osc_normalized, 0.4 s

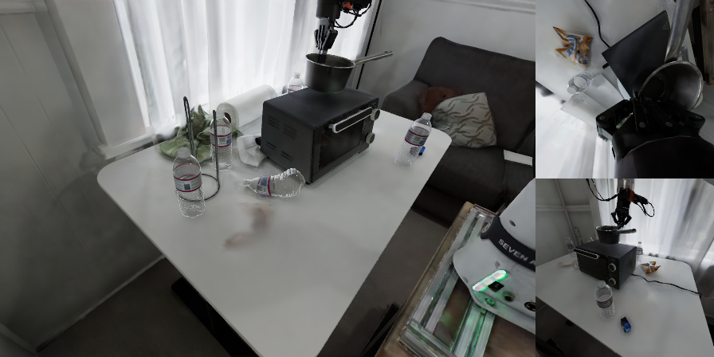R 657 -203 301, -13 13 -98, -83 52 18, 5. Camera 135 572 530, 52 -57 -63, -69 -72 7

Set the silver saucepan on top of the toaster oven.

[0.051, 0.130, -0.095, 0.001, -0.002, 0.007, 1.00]
